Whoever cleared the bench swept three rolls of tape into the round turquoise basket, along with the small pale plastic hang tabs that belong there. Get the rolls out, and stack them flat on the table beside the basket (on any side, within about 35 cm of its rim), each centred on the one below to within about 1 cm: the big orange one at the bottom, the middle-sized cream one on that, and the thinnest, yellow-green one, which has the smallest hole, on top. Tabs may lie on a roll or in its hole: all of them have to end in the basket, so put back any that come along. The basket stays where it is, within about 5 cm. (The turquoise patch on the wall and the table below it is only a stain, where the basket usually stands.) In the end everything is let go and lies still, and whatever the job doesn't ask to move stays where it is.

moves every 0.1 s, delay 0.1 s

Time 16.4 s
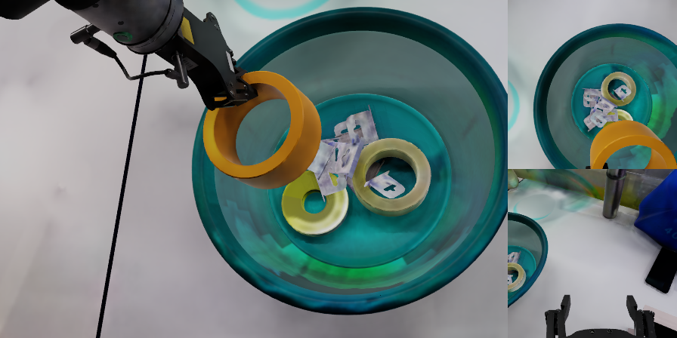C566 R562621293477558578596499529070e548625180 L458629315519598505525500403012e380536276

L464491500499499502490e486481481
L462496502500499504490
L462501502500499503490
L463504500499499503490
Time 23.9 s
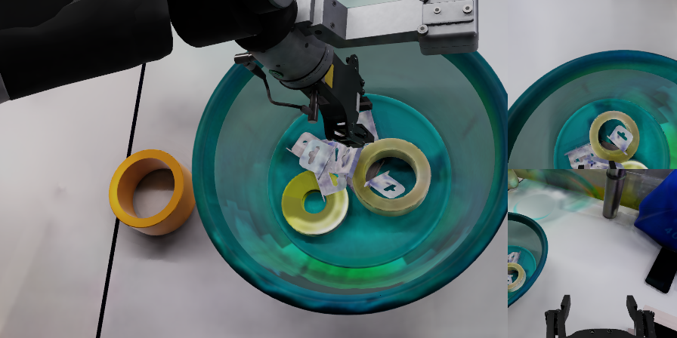C566 R562621293477558578596499529070e548625180 L486658314524597496491499400031e402561287

L503507499500501499500
L503507500e498512502
L502507501e498514502
L502505499
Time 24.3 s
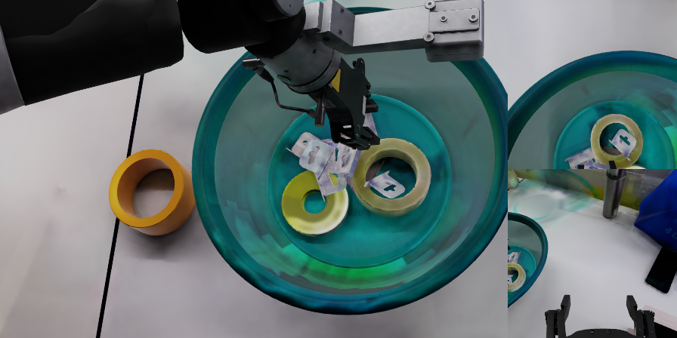C566 R562621293477558578596499529070e548625180 L487660314525597497490499401031e403563287

L500502500
hold
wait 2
L501504500
L502508500
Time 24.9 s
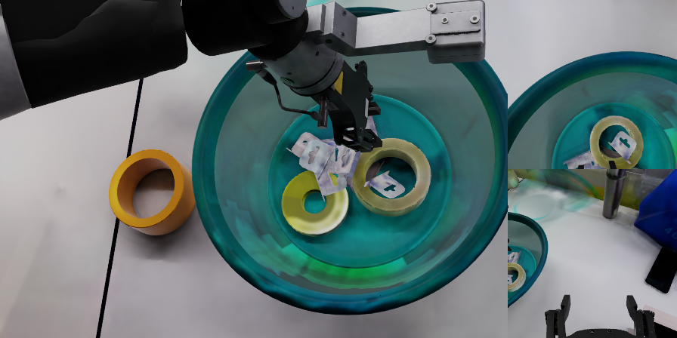C566 R562621293477558578596499529070e548625180 L488661314525597496490499400031e403566288

L503510499
L503511499
L503511500
L503511500e500515501
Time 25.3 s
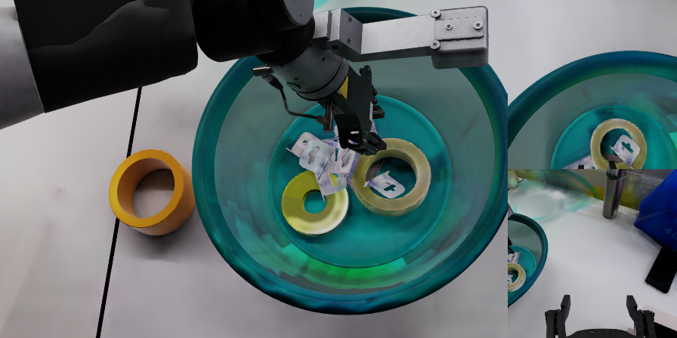C566 R562621293477558578596499529070e548625180 L489665314525597496490498400031e404569288

L503511500e499516501
L505510496499500499500
L504510498
L504510499
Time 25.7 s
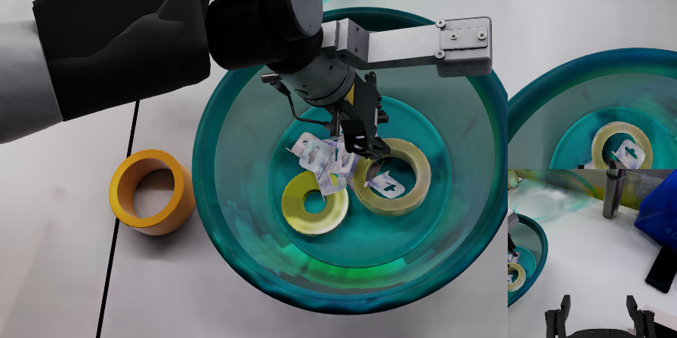C566 R562621293477558578596499529070e548625180 L490669314525597496490499400031e404573288

L503510499
L503511499
L503510499e500513500
L502509499e499514500
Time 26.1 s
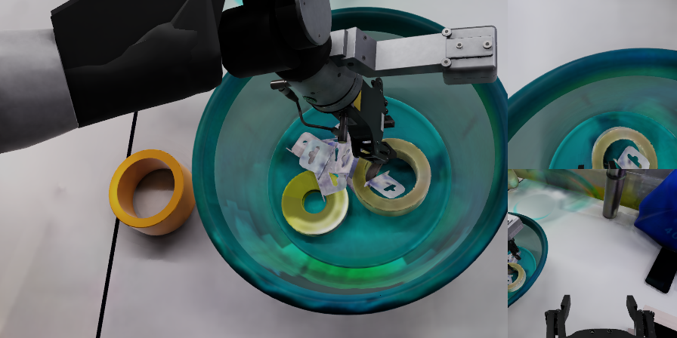C566 R562621293477558578596499529070e548625180 L491672315525597497490499401031e406576288

L503508497
L502507499
L503507499
L503507499
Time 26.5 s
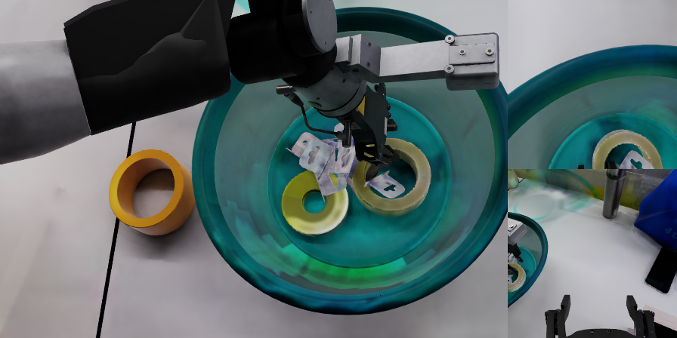C566 R562621293477558578596499529070e548625180 L492675314526597496490499400031e406580288

L501505499
L501502499e498505500
hold
L501501498
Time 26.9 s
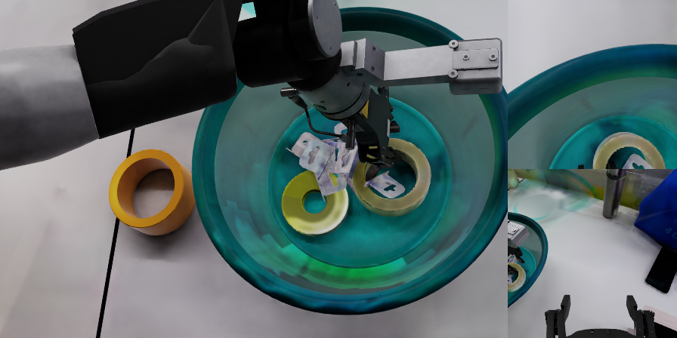C566 R562621293477558578596499529070e548625180 L492677314525597496490499401031e407581287

hold
hold
hold
L499500500500500500469
L499500500500500500469
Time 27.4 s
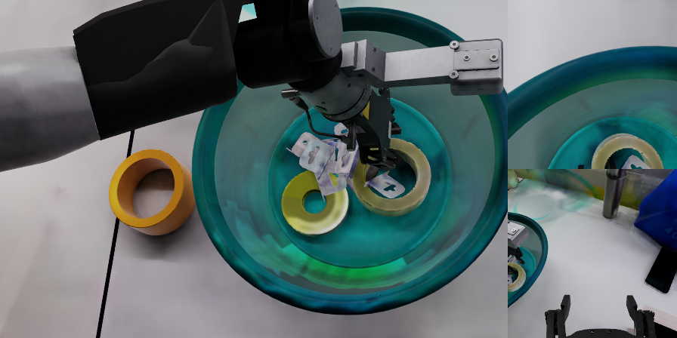C566 R562621293477558578596499529070e548625180 L492677314526597496490499401025e406581287

L500500500500500500481
L500500499500500500484
L500500499500500500484
L500500499500500500484
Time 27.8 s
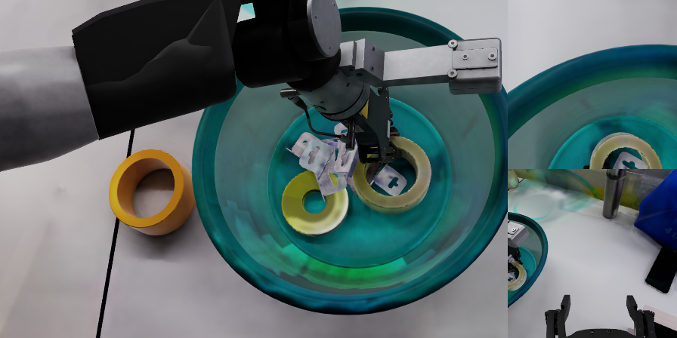C566 R562621293477558578596499529070e548625180 L492677314526597497490499401017e406581287

L500485500
L500470500
L502460502
L502459502
